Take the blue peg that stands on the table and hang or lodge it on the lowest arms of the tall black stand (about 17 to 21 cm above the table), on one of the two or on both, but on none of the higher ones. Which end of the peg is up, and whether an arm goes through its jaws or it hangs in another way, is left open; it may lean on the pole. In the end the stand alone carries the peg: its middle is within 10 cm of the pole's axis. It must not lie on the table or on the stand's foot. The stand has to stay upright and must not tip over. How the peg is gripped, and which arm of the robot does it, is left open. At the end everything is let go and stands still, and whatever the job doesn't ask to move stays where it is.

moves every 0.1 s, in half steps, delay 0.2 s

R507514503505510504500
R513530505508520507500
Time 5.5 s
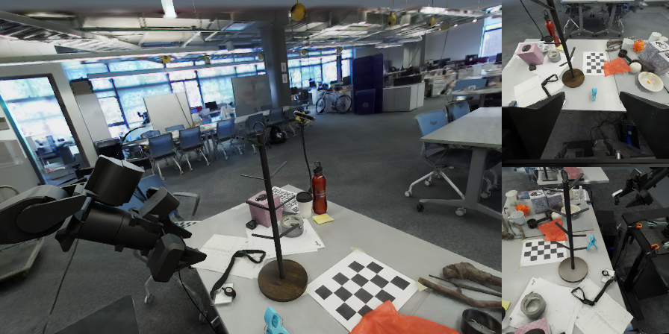C519 R464569345564565540552501415086

R524552510514538512500
R530564510520550514500
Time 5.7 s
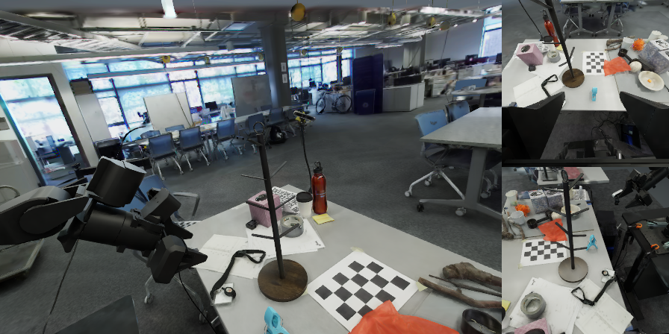C519 R465570345565566539549503413086

R534574511523558518500
R534572511523558518500
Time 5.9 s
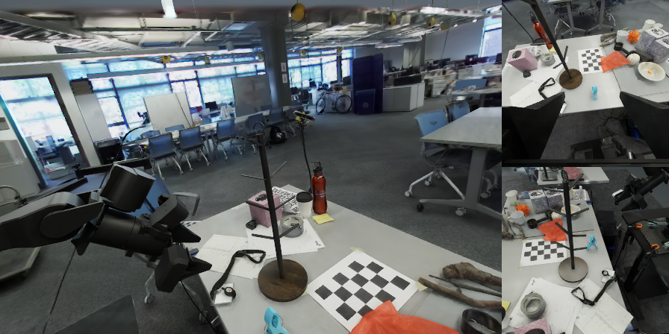C519 R468576345567567532536509407086

R532570511523558518500
R532570511523556518500
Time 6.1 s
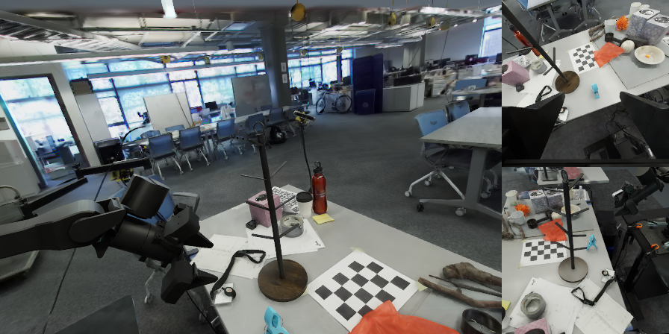C519 R472585346569569521510520402086

R532568511523556518500
R532566511524558516500
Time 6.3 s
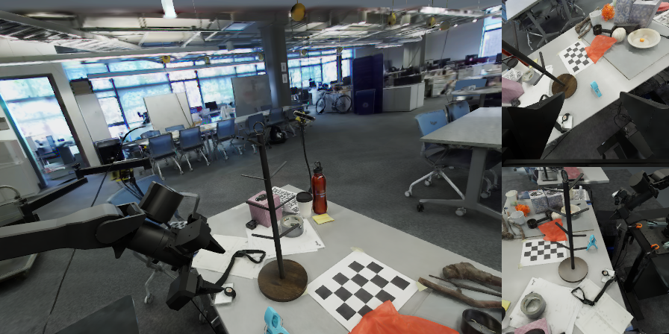C519 R474591346568572515495525403086

R532568513523558518500
R529570514523556518500
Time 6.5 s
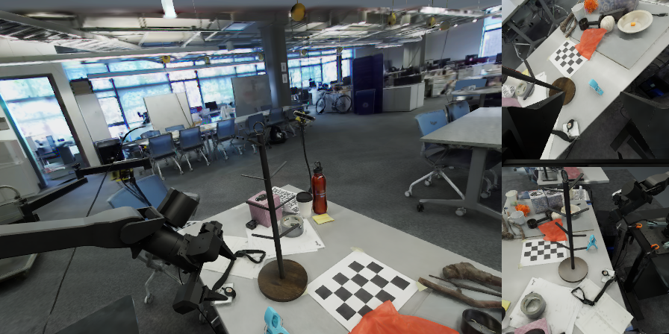C519 R478600346565576505469533411086

R529566514522554515500
R530566512520552514500
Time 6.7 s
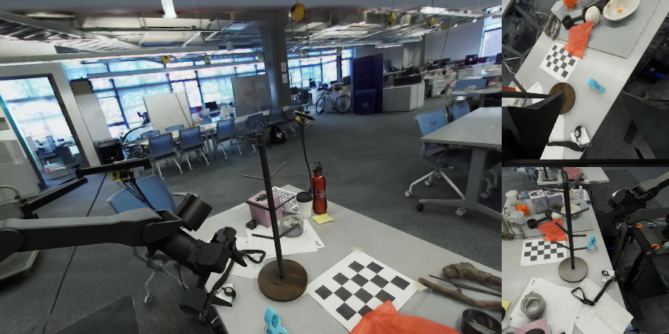C519 R480606347562578500454536419086

R526558510518544514500
R520548508514536512500
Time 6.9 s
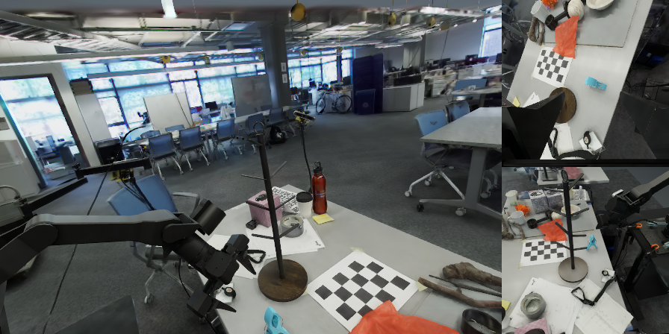C519 R482613348557582494438538431086

R517530507510524508500
R509524504507518505500
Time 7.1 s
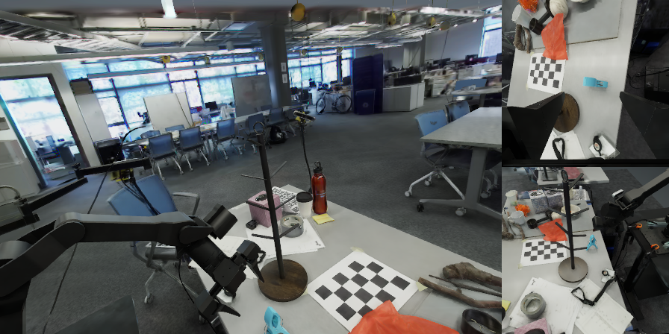C519 R484619348552585490427539444086

R506510502504508501500
hold
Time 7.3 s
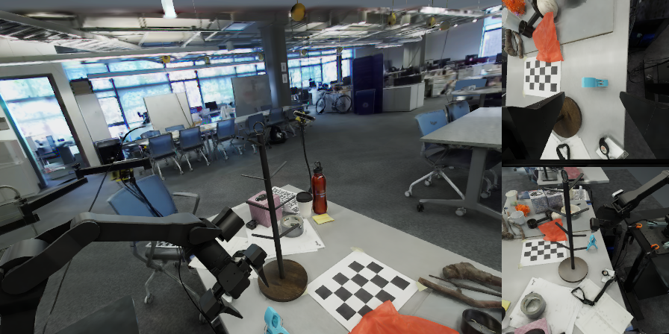C519 R485622349549586488422538451086

hold
hold
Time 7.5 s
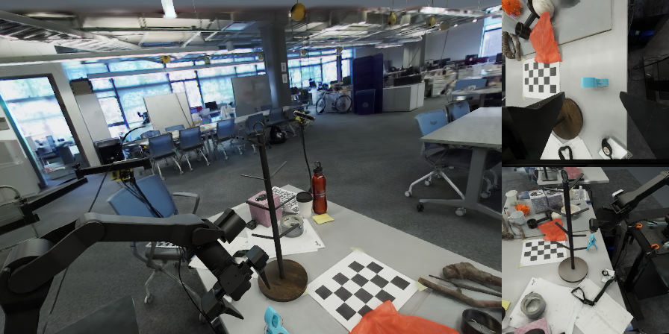C519 R485623349548587488420538453086

hold
R513522499500498500494
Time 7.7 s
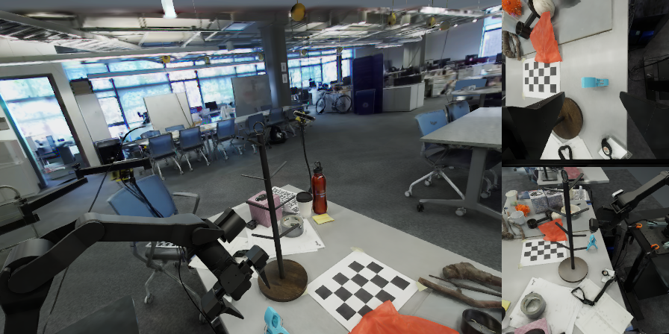C519 R486623349548587488420538453086

R527544496501496498494
R537562493501494498492
R540568492501492498500
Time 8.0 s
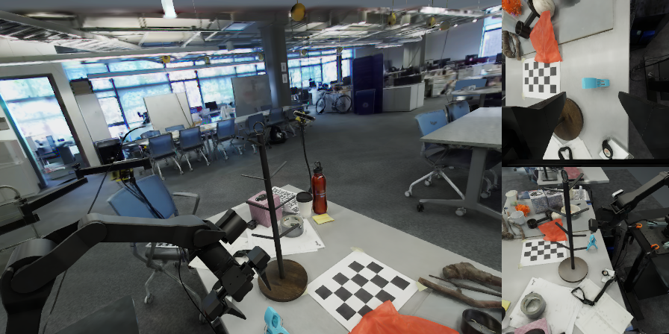C519 R488627348549587489421539452077

R533552494501494498491
R521540496500494500500
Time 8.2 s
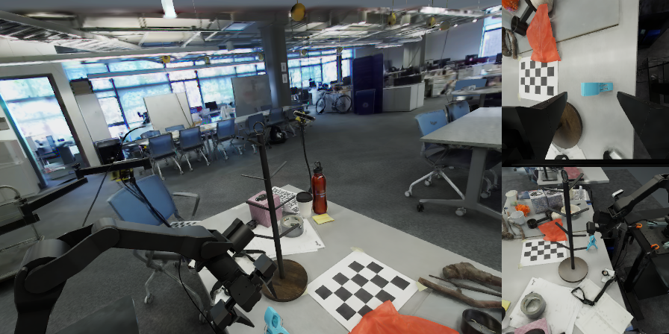C519 R492634348550586491423539450069

R509518499500498500460
R502506501500500500460
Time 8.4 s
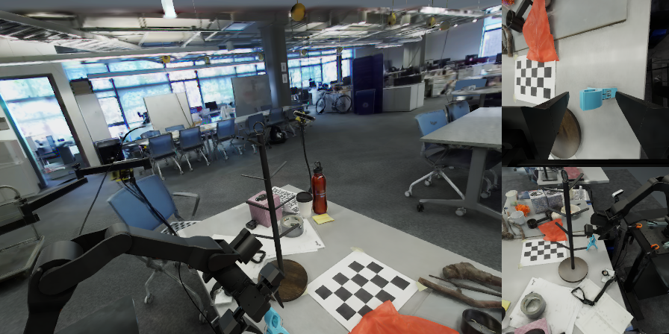C519 R494637347550586491423539449068

R500500500500500500460
R499500502500500500467
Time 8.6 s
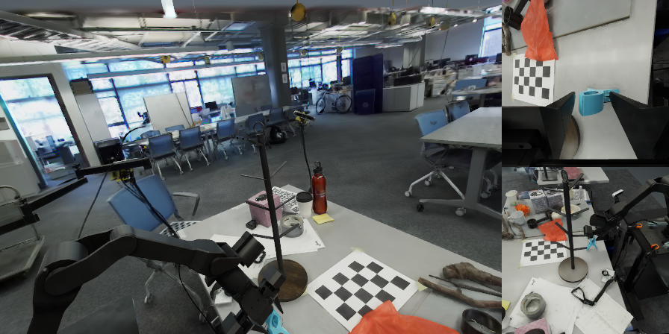C519 R495639347550586492424539449044

R498502499500500500469
R497502501500498500469
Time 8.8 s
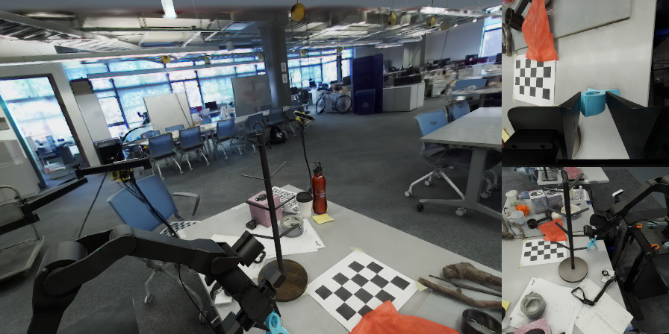C519 R495638347550586492424540449032

R500502500499500502469
hold
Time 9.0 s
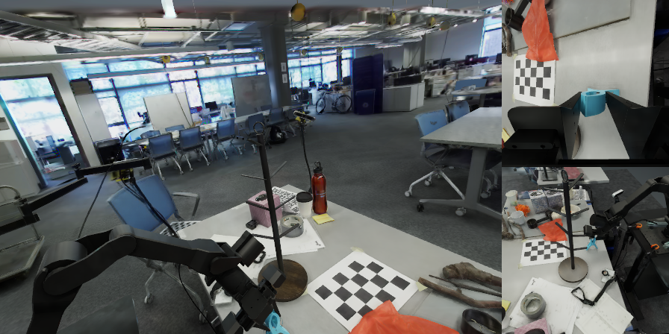C519 R495638347550586492424540449032

hold
hold
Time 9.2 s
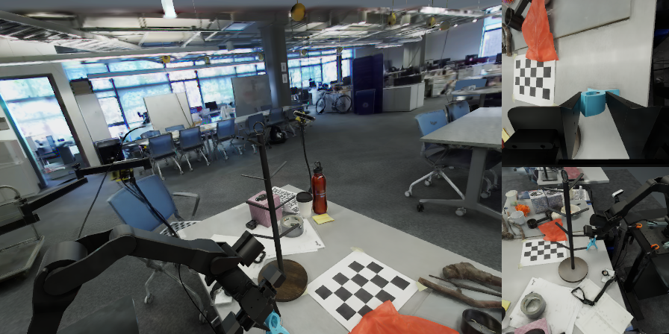C519 R495638347550586491424539449032

hold
R491480501
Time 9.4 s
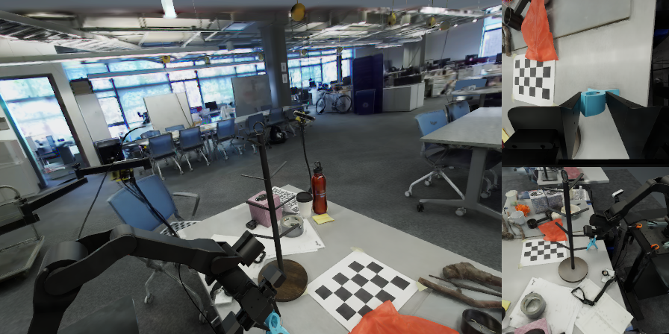C519 R495638347550586491424539449032

R483456504
R472420521508490497490
R464398537514480491490
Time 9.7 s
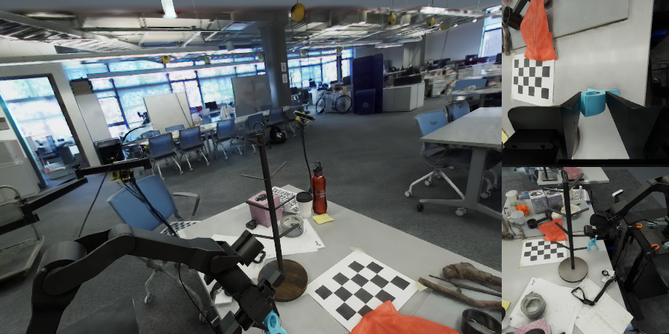C519 R493635347549587491423538448032

R458402561525466486490
R460420574531456487490
